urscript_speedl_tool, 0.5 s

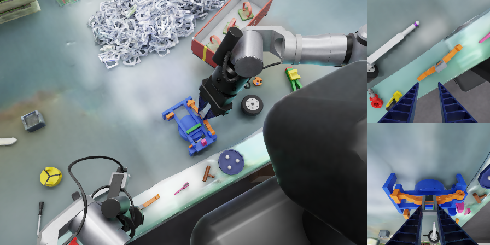R 61 833 341, -30 94 -18, 55 1 -84, 26. L -161 833 40, 2 98 18, 100 0 -8, 37. Camera 918, 0 94 35, 100 0 0

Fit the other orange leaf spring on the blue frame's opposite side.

speedl(in_tool([0.000, 0.000, 0.000, 0.00, 0.00, 0.00]), a=5) # right
rq_move(255) # right
speedl(in_tool([-0.002, 0.001, 0.016, -0.09, -0.05, -0.11]), a=5) # left
rq_move(152) # left
